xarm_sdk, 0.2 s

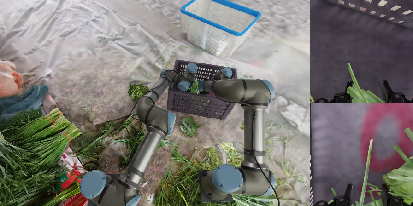R 762 -392 56, 15 40 -90, -99 0 -17, 44. L 759 -263 77, 16 0 -99, 99 0 16, 44. Camera -144 24 1237, 56 -1 -83, -4 -100 -1
right.set_servo_cartesian([762.3, -392.5, 55.7, -169.6, 23.3, -86.1])
right.set_gripper_position(428)
left.set_servo_cartesian([758.9, -262.8, 77.4, 170.8, -0.2, 90.0])
left.set_gripper_position(431)

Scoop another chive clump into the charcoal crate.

right.set_servo_cartesian([763.4, -387.4, 53.8, -169.5, 23.8, -85.7])
right.set_gripper_position(423)
left.set_servo_cartesian([756.8, -266.7, 74.2, 170.8, 0.1, 89.8])
left.set_gripper_position(423)
